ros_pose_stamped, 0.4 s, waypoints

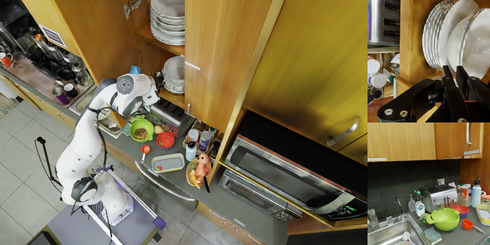R 548 49 711, 67 15 -73, 71 16 68, 14. Camera 65 -488 1566, 38 32 -87, 63 -77 0
pose: {position: {x: 0.5477, y: 0.0492, z: 0.7114}, orientation: {x: 0.583, y: 0.726, z: 0.286, w: 0.229}}
gripper: {position: 0.0143}

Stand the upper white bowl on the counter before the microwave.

pose: {position: {x: 0.6141, y: 0.0583, z: 0.6903}, orientation: {x: 0.583, y: 0.726, z: 0.285, w: 0.229}}
gripper: {position: 0.0199}
